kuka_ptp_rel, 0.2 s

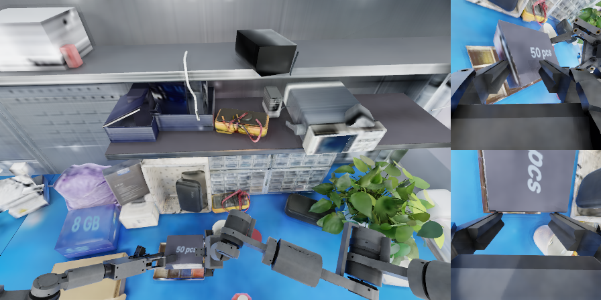R joints 133 -109 -135 -60 9 75 -24, 418 79 84, 33 23 -92, 94 1 34, 72. L joints 91 56 -26 -98 40 20 -117, 394 215 111, 41 -64 -66, -31 -77 56, 51. Torso joints 111. Base. Camera 104 4 926, 72 0 -69, -1 -100 -1

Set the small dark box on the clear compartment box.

R: PTP_REL {A1 2.00, A2 0.14, A3 -3.86, A4 1.56, A5 2.54, A6 -0.92, A7 3.48}
R: GRIP(73.5)
L: PTP_REL {A1 0.87, A2 0.53, A3 -1.04, A4 1.19, A5 1.07, A6 -1.22, A7 -0.32}
L: GRIP(49.7)
